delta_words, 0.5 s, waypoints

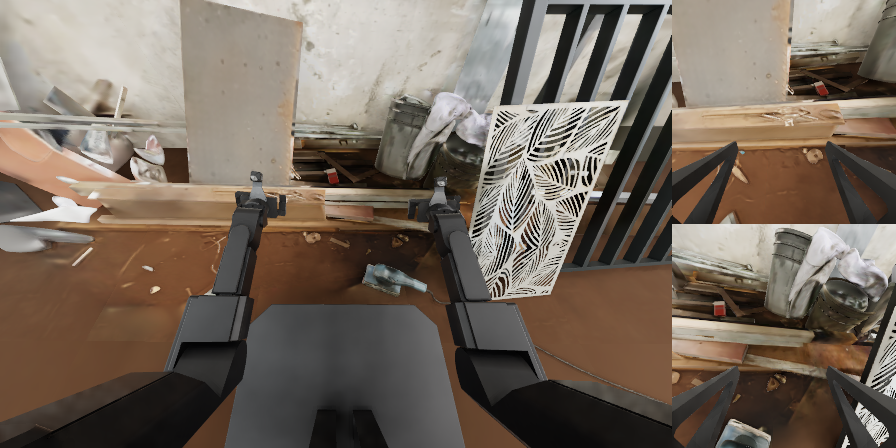R 309 510 385, 12 52 85, 98 -17 -4, 99. L -233 505 398, -7 53 85, 99 13 0, 99. Base. Camera 941, 0 87 50, 100 0 0

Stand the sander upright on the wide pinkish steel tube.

R left 38 down 92 near 62 tipnear 21 ccw 24 tipright 10 close 1 L right 0
